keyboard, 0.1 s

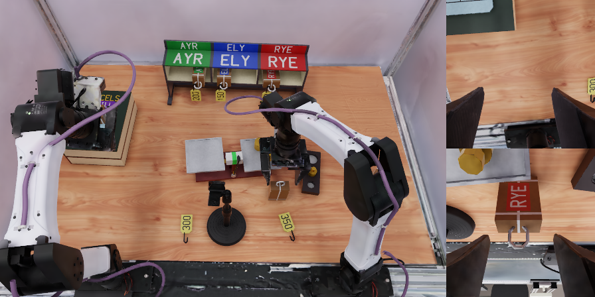R 159 865 409, 1 100 -10, 100 -1 0, 73. L -305 718 437, 6 86 50, 99 1 -13, 74. Camera 965, 0 86 50, 100 0 0

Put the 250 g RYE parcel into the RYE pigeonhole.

R> d1 f9 s4 k1 L> x1
